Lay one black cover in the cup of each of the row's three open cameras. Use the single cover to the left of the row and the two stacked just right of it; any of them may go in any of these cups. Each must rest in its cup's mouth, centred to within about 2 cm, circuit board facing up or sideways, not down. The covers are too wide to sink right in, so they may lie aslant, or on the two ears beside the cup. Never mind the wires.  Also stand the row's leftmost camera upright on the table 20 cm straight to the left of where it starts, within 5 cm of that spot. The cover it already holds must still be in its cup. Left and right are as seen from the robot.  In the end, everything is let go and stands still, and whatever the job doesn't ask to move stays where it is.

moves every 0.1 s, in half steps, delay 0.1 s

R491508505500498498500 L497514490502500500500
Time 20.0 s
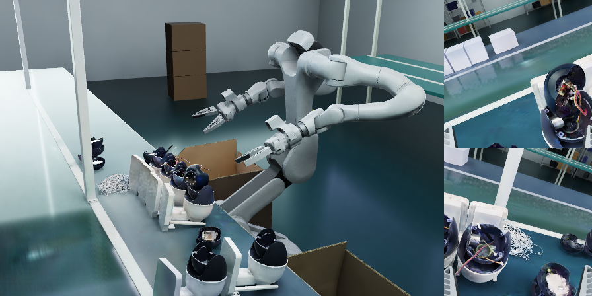C520 R471658757413538469456468584119e630619791 L516656635413538468478530593119e664593633

R479516511497498496500 L491526479506500497500
R455534521495496491500 L481552456512502496500
R434546530492494487500 L474576437515504494500e493542505
R416550535492492487500 L468588422517502493500e482554499
R406554537490492485500 L465592414519500493500
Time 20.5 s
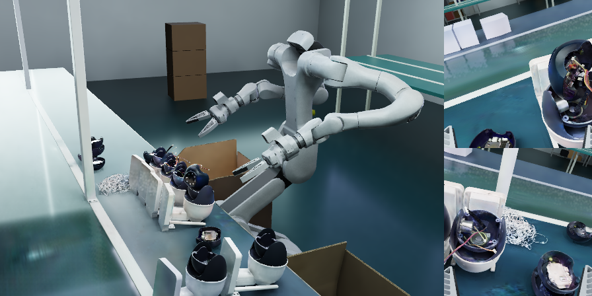C520 R460669764419545464450476583119e613636793 L512673624415546475482519596119e661598632

R403556537490492485500 L464594412519502493500
R403554537492490485500 L462592413517502493500
R403556539492490485500 L461586419517502493500
R401556543492490485500 L460578423516504496500
R409550542492492485500 L469552442510502497500
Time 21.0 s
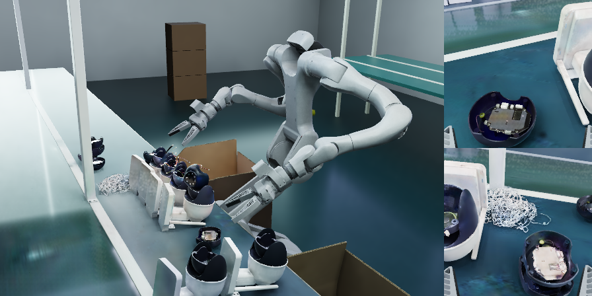C520 R438686775430554453440492580119e581653802 L505699605419557487486503599119e651608625

R415542539492492487500 L475528457506500499500
R437526526495494493500 L485512484
R456512519497496496500 L493500491
R481504505 L494494501
R492498499 L498496500
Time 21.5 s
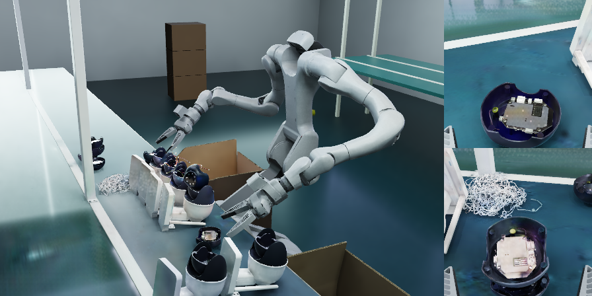C520 R425694782436557448437500578119e561654808 L502703600419558488485500599119e645611622

R497496494 L498498500
R499498494
R499498494
R499498496
hold
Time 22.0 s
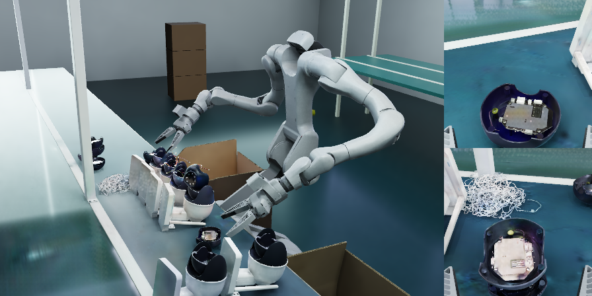C520 R425693781437557448437500577119e560654807 L502702600419558488486500599119e644611621

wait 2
R495508493 L492508499
R492516487 L486516498
R479528481 L469526493
R470540474 L458534488
R468536475500500502500 L453524483
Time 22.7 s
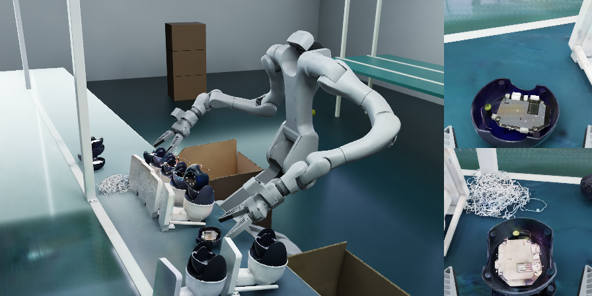C520 R423698777437557447436501577119e558654806 L498708601419558489486499599119e640614620

R468528479 L453516481
R472520486 L461510484
R476514489 L470506486
R485508496 L483502493
R494502503 L493500497
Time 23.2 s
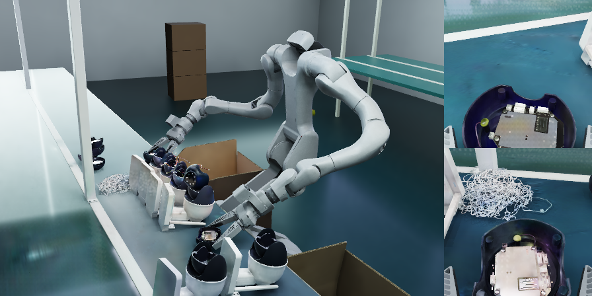C520 R416704771437556446435501576119e553655802 L489713598419557488486500599119e632620619

R497502505502500500494 L500502500500500500494
R499502504502500500494 L502504500500500498494
R499502504502500500488 L502502500500500500488
R501502504502502500488 L502502500500500500488
R500500502500502500488 L502502500500500500488
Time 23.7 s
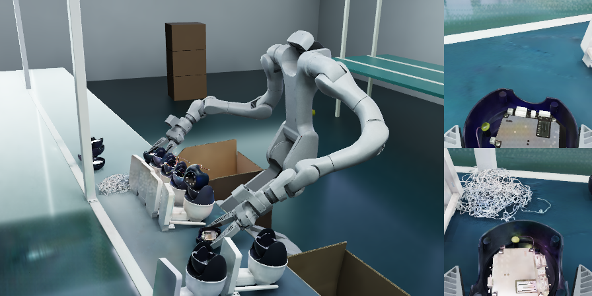C520 R416703771437556447435500576105e553655802 L489713598419557488486500599107e632620619

R500502502500500500488 L502502500500500498488
R501504504500500500488 L502502500500500500494
R501502504500500500494 L502502500500500500494
R500502502500500498494 L502502500500500500494
R500502502500502498494 L502502500500500498504
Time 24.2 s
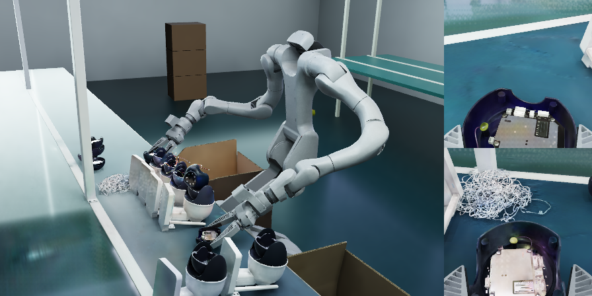C520 R416703771437556446435500576098e553655802 L489713598419557488486500599104e632620619

R500502502500502500504
hold
hold
R503502504
R502502502
hold
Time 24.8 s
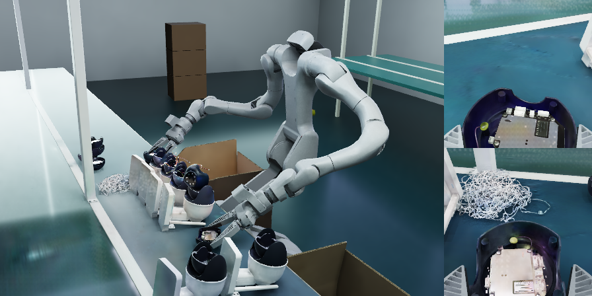C520 R416703771437556447436500577098e553655802 L489713598419558488486500599104e632619619

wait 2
R500488502 L500484500
R500472502 L500466500
R500434498 L513430518498504502500
R501406494 L526406538500506502500
R507388481495502507500 L551414571502510500500
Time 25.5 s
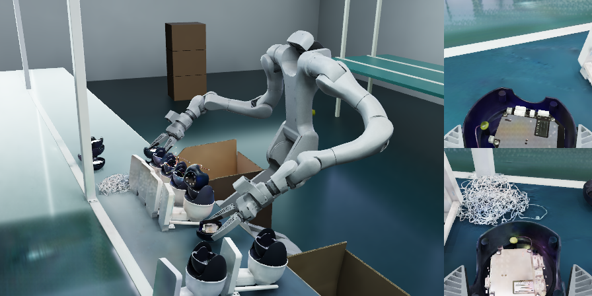C520 R416693772437557448436500577098e554655802 L491699599419557488486501599104e639613619

R513382468490504514500 L570426590502514500500
R528392445486506516500 L578434599502514500500
R536400434484508517500 L578434601504512497500
R543426410488506512500 L563432610504512497500
R544450394491504509500 L552434617504514499500
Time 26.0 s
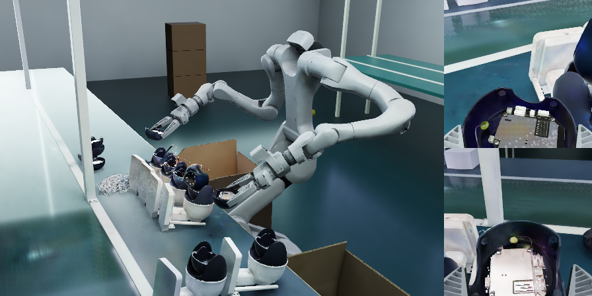C520 R423668759427544447441499581098e562657796 L507678621418557497497501600104e655600625

R545472386495502505500 L527440623502514502500
R545488386 L506450631502512502500
R541502397 L475458629500512502500
R534514408 L457468630500512502500e445538458
R522534444 L427468618499514504500e400550430
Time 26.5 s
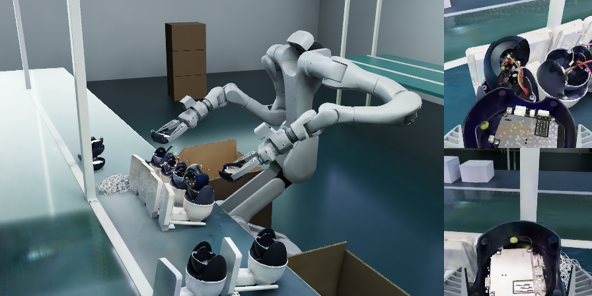C520 R433667731426542447442500581098e573657784 L508669652419558506507499600103e653597625

R509546476 L407464607499514506500
R503548493 L380464577495510509500
R503536493 L362464547493508509500
R501516496 L339458519494504511500e310542448
R499502496 L321458505494502511500e319578481
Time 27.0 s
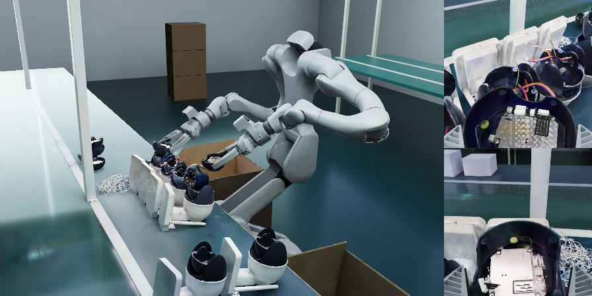C520 R434677729426542447442500582098e579656782 L488670673421560513514497599103e621608610

R499496496 L332478501494502511500e348586501
R499494496 L352492509496504511500e375576513
R499494496 L399494499498502510504e431544515
R497494496 L454508501501500508504
R497494496 L486510504
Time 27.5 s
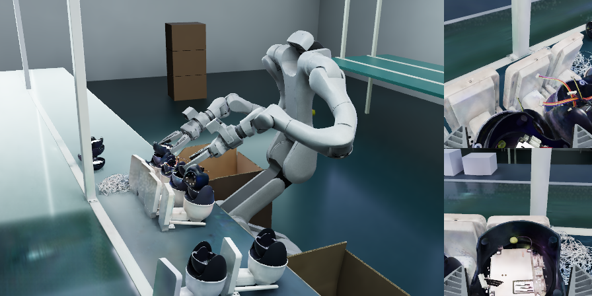C520 R434677729426541447442500582098e580656782 L464673673419557512516502599095e599620610

R500500500 L500500500500500500504
L500500500500500500504
L496498501500500502504
L496496503502500502504
L497494505502500502504
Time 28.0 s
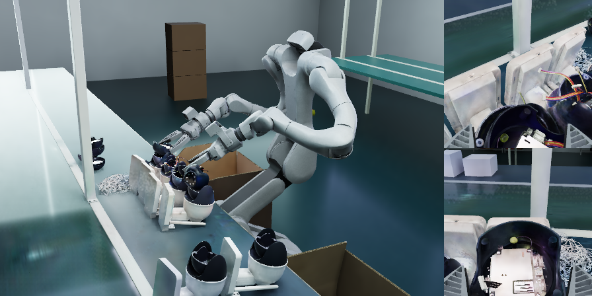C520 R434677728426541447442500581098e580656782 L465676672419558512516502599082e599621610

L495492505502500502504
L494492503502500502504
L494492503502500502504
L497492505502500502504
L496494503500500502504
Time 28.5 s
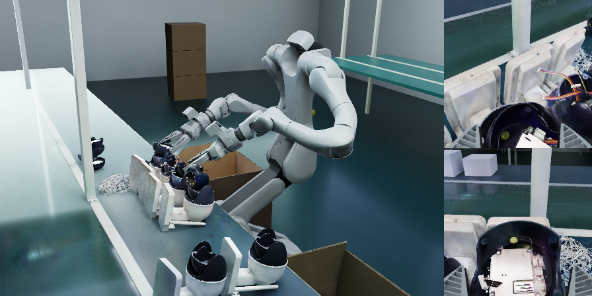C520 R434677729426541447442500581098e580656782 L464675673419558512516502599070e599621610

L498496502500500502504
L498496502500500502504
L500500502500500500504
L500502500500500500504
L502502500500500500504
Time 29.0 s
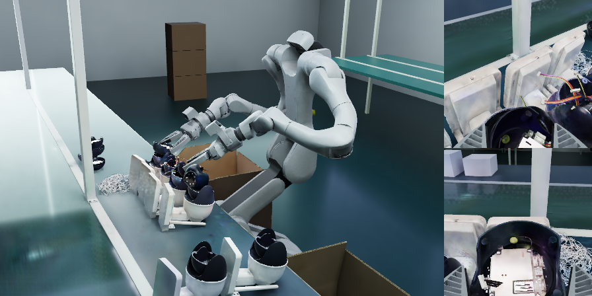C520 R434677729426541447442500581098e580656782 L464675673419557512516502599059e599621610

L502502500500500500504
L500500500500500500504
L500500500500500500504
L500500500500500500504
L500500500500500500504
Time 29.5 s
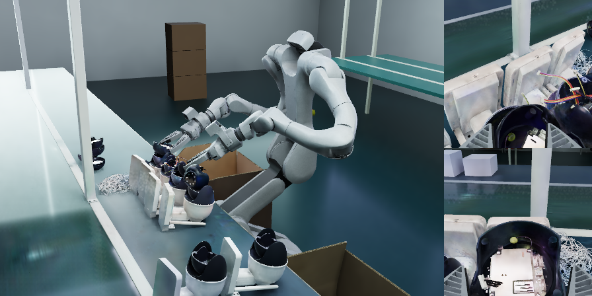C520 R434677729426541447442500581098e580656782 L464675673419557512516502599046e599621610

L500500500500500500504
L500500500500500500504
L500500500500500500504
L500500500500500500504
L500500500500500500504
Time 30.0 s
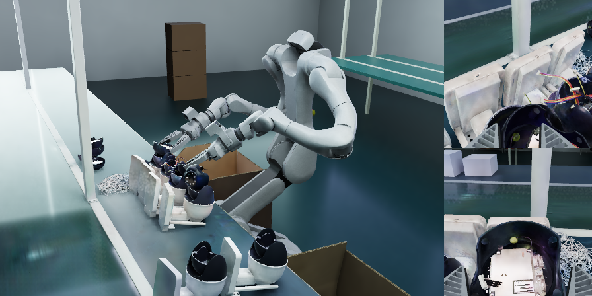C520 R434677729426541447442500581098e580656782 L464675673419557512516502599036e599621610

L500500500500500500504
L500500500500500500504
L500500500500500500504
L500500500500500500504
L500500500500500500504
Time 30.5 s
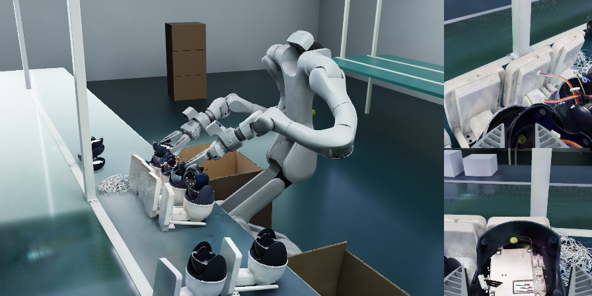C520 R434677729426541447442500581098e580656782 L464675673419557512516502599023e599621610

L500500500500500500504
L500500500500500500504
L500500500500500500504
L500500500500500500504
L500500500500500500504
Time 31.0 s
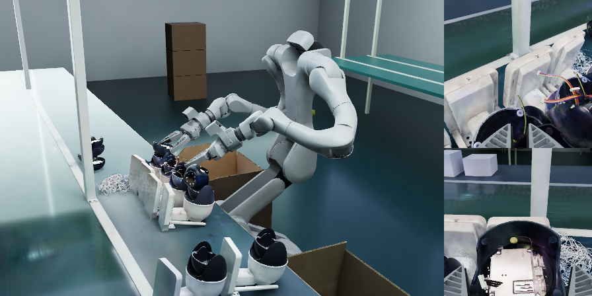C520 R434677729426541447442500581098e580656782 L464675673419557512516502599011e599621610

L500500500500500500504
L500500500500500500504
L500500500500500500504
hold
hold
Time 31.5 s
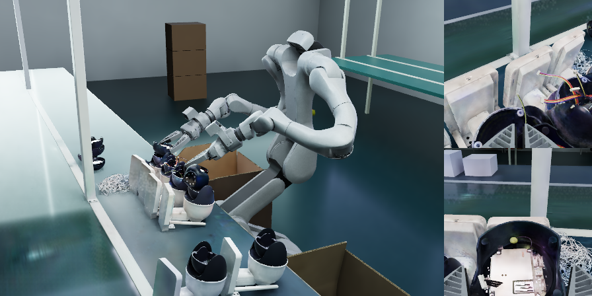C520 R434677729426541447442500581098e580656782 L464675673419557512516502599005e599621610

hold
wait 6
R500500500500500500515
R500500500500500500515
R500500500500500500510
hold
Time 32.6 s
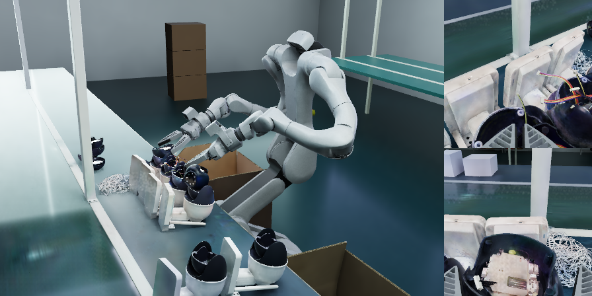C520 R434677729426541447442500581111e580656782 L464675673419557512516502599005e599621610

hold
hold
R507488503
R511478508
R525458516
R536442523
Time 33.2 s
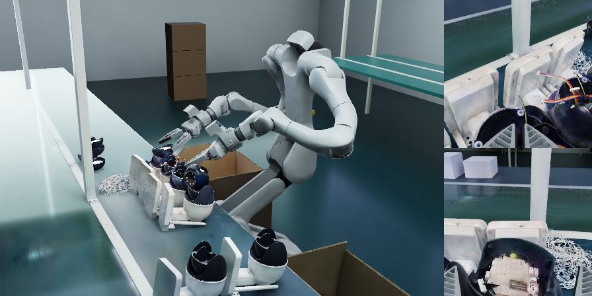C520 R437672730426541447442500581111e580656785 L464675673419557512516502599005e599621610

R550446521502484498500
R562462519502468498500
R561484513502462500500
R555498506502460502500
R554508506502460500500
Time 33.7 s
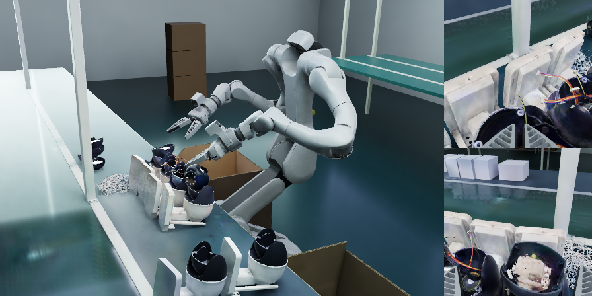C520 R449663734439541432426500567111e579655796 L464675673419557512516502599005e599621610

R552508506502458500500
R546506507502462500500
R540506508502466500500
R527502504502476502500e477476560
R513500504502484502500e484474557
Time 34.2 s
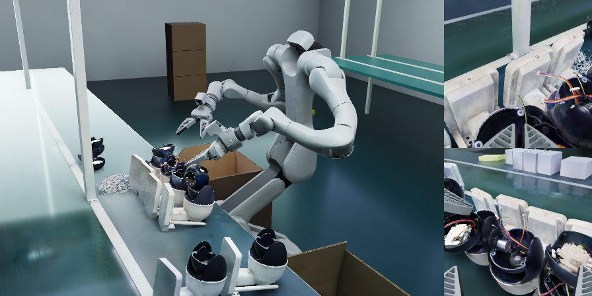C520 R462664735465541416408501539111e573652810 L464675673419557512516502599005e599621610

R507506507504494499500
R501504504
hold
hold
hold
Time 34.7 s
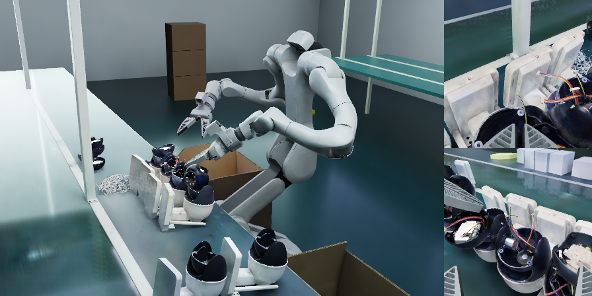C520 R463664736469542415406500535111e573649816 L464675673419557512516502599005e599621610

R504504489500500502500
R513506478499502504500
R529512453499504508500
R542518431500506510500e574492483
R549522414498508512500e588488478
R551528407498508514500
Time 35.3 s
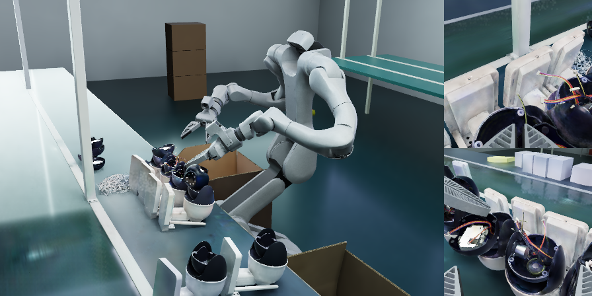C520 R471668722462539416408493539111e584648812 L464675673419557512516502599005e599621610

R546530404496508515500
R538532403496510515500
R529532413498510512500
R524532421498508510500
R514524445499504508500
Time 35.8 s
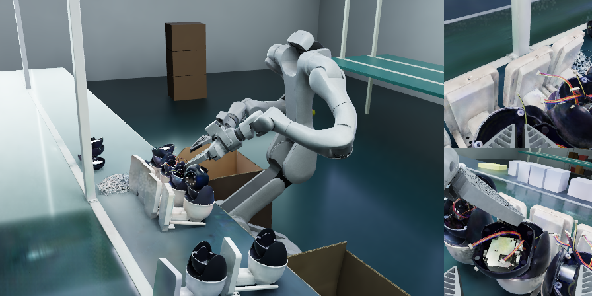C520 R480676697451532419413483545111e599645805 L464675673419557512516502599005e599621610

R507514465499504506500
R499502482
R497498494
hold
hold
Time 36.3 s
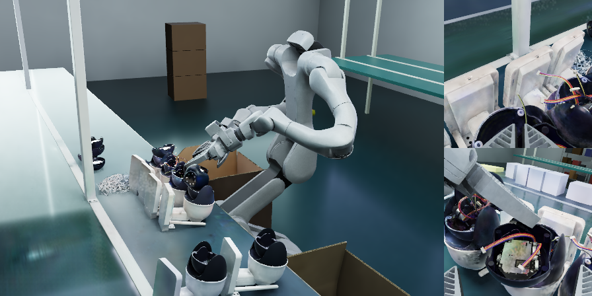C520 R481679693449531419414481547111e601645802 L464675673419557512516502599005e599621610

hold
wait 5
R495506491502500500495
R489512479502500498495
R477520469500500498495
R468526462
